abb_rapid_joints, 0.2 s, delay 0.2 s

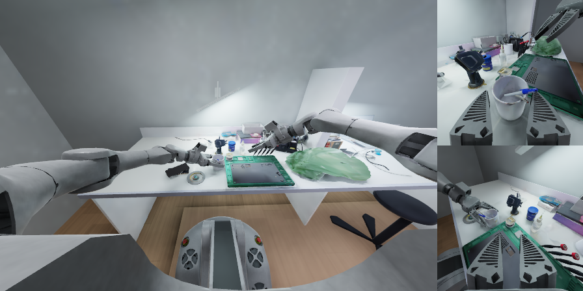R joints -19 -62 -67 -83 52 -34 43, 428 -199 169, 44 59 -67, 80 -60 0, 51. L joints 21 38 90 -60 -62 0 -32, 450 21 56, 44 -75 -50, -86 -51 0, 117. Base. Camera -236 28 577, 87 -1 -50, -2 -100 0
T_ROB_R: MoveAbsJ [-18.5,-62.3,-67.0,-83.2,51.6,-33.6,43.1], vmax, fine, tool0;
T_ROB_R: g_MoveTo 50.9;
T_ROB_L: MoveAbsJ [21.0,38.4,89.9,-59.5,-62.3,0.4,-32.4], vmax, fine, tool0;
T_ROB_L: g_MoveTo 116.5;
Set_base [0.0,0.0,0.0];

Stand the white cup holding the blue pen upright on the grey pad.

T_ROB_R: g_MoveTo 52.2;
T_ROB_L: MoveAbsJ [21.0,38.2,89.8,-59.4,-62.2,0.3,-32.5], vmax, fine, tool0;
T_ROB_L: g_MoveTo 115.0;
